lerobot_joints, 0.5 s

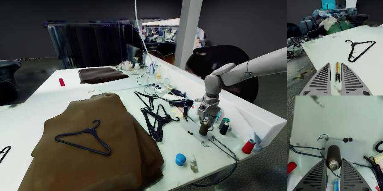R joints 42 -42 -146 -78 8 9 54, 439 -385 111, 11 -18 -98, 80 61 -3, 46. L joints 145 -7 -37 -135 -54 3 32, -92 686 96, 32 80 -50, 93 -37 0, 32. Base. Camera -120 23 649, 87 -1 -50, -1 -100 0
{"right_j1.pos": 42.4, "right_j2.pos": -42.4, "right_j3.pos": -146.3, "right_j4.pos": -78.1, "right_j5.pos": 8.3, "right_j6.pos": 8.9, "right_j7.pos": 54.1, "right_grip.pos": 38, "left_j1.pos": 144.7, "left_j2.pos": -6.5, "left_j3.pos": -37.2, "left_j4.pos": -134.5, "left_j5.pos": -54.0, "left_j6.pos": 2.9, "left_j7.pos": 32.1, "left_grip.pos": 27, "forward.pos": 0.0, "left.pos": 0.0, "turn_left.pos": 0.0}

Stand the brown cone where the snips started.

{"right_j1.pos": 44.9, "right_j2.pos": -37.8, "right_j3.pos": -144.2, "right_j4.pos": -101.5, "right_j5.pos": 2.5, "right_j6.pos": -2.6, "right_j7.pos": 51.0, "right_grip.pos": 31, "left_j1.pos": 144.7, "left_j2.pos": -6.5, "left_j3.pos": -37.2, "left_j4.pos": -134.5, "left_j5.pos": -54.0, "left_j6.pos": 2.9, "left_j7.pos": 32.1, "left_grip.pos": 28, "forward.pos": 0.0, "left.pos": 0.0, "turn_left.pos": 0.0}
